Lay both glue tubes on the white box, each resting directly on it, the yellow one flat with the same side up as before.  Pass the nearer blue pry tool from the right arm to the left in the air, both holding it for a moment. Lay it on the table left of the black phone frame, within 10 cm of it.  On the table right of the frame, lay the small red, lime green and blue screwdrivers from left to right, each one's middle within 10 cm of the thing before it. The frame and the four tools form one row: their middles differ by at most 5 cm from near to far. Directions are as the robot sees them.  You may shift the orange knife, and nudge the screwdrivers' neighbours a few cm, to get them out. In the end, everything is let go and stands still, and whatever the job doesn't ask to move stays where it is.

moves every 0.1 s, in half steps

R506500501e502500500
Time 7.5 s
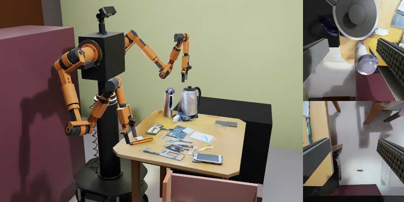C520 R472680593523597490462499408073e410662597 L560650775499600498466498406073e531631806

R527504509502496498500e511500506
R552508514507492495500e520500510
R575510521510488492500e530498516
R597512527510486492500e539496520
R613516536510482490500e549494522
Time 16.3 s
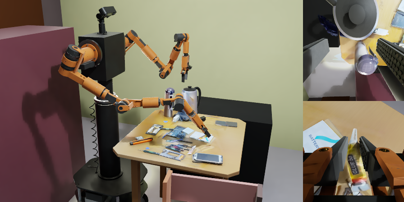C520 R586700654559579519533498406020e460641633 L560650775499600498466498406073e531631806

R525524623501482484500e502500545
R525528645501480482500e502498553
R518524628501484484500e502498551
R509514583500492488500e500500535
R504504533499498494500e497502514
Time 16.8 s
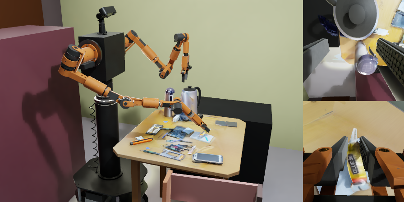C520 R590706683565571527544493411020e461641643 L560650775499600498466498406073e531631806

R501502506
hold
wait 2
R500504500
R500508500
R500510500
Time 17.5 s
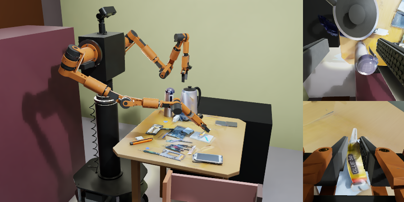C520 R591707683566570527544493411020e460641644 L560650775499600498466498406073e531631806

R500508502
R500506502
R500506500
R500506500
R500506500
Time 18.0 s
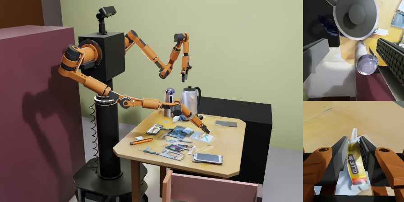C520 R591709682566571526544493410020e461641644 L560650775499600498466498406073e531631806

R500506500
R500506500
hold
R500502502
R500504502
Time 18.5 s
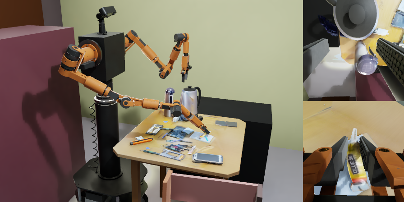C520 R591710682566571526544493410020e461640644 L560650775499600498466498406073e531631806

R500504500
R500504500
R500506500
R500506500502498502500
R500504500
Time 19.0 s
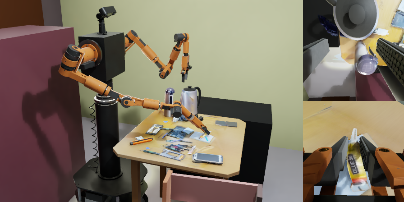C520 R591711683565570527544493411020e461640644 L560650775499600498466498406073e531631806

hold
hold
hold
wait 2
R500502500500500500516
R500502500500500500516
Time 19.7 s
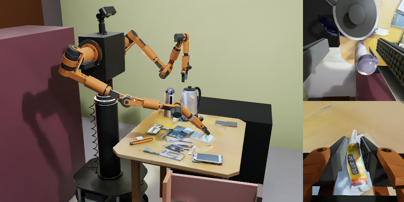C520 R591711682565571527545494411027e462639644 L560650775499600498466498406073e531631806

R500500500500500500513
hold
hold
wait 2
R500490500
R500482500
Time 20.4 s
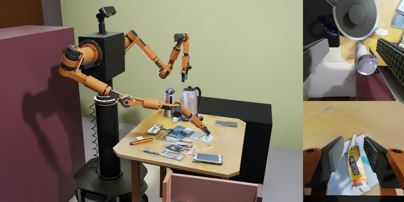C520 R591710683565571528545494411034e462639644 L560650775499600498466498406073e531631806

R498462502
R497446504
R488448486493486505500
R479454470488472512500
R488472475493484507500
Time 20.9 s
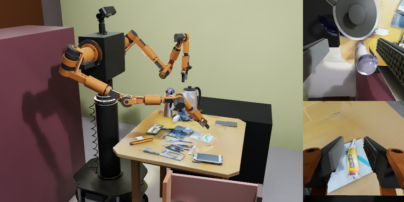C520 R588698681559575531555492417034e463638640 L560650775499600498466498406073e531631806

R500488492
hold
hold
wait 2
R494506487497498504500e501498492
R478522455493490507500e501500474
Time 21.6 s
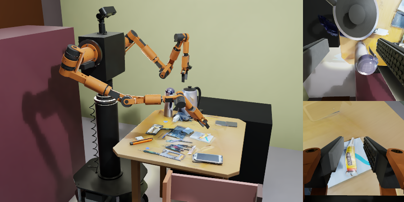C520 R587698678557576531557491419034e463638637 L560650775499600498466498406073e531631806

R459536415488480510500e496504448
R441544383485474515500e491506429
R427542370486472518500e489504420
R420534373489470514500e483504417
R420526385493470513500e480504423
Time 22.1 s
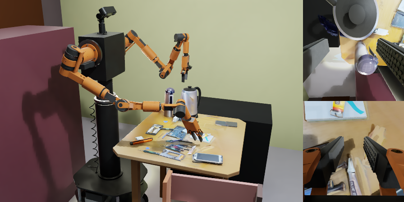C520 R569709649538586534578491438034e461639620 L560650775499600498466498406073e531631806

R434514410496476509500e485500440
R458508445499486506500e489500463
R484502479e497498485
R497500495
hold
